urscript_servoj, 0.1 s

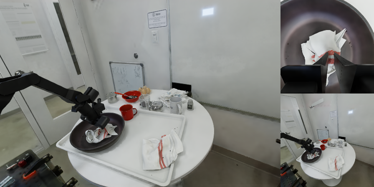R joints 9 130 81 -21 4 9, 475 64 85, 35 -2 -94, 0 -100 2, 7. Camera 134 -527 554, 70 57 -43, 57 -81 -14
servoj([0.1612, 2.2623, 1.4214, -0.3747, 0.0717, 0.1502])
rq_move(233)

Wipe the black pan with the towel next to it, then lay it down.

servoj([0.1928, 2.2983, 1.4722, -0.4371, 0.0616, 0.1772])
rq_move(255)
